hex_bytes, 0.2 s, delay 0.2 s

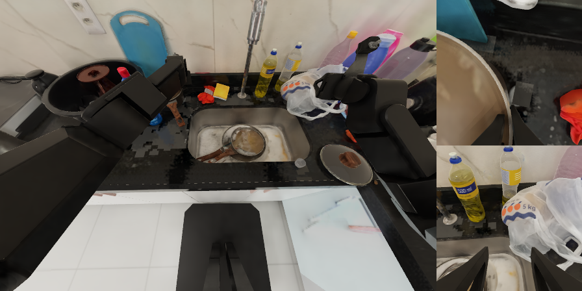R 353 257 382, 6 46 89, 100 1 -7, 44. L -192 403 572, -18 89 43, 97 9 22, 5. Base. Camera 480, -1 87 50, 100 1 0

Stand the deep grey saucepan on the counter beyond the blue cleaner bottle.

8008008008008008008BE7E88008148027F38039FD800800800
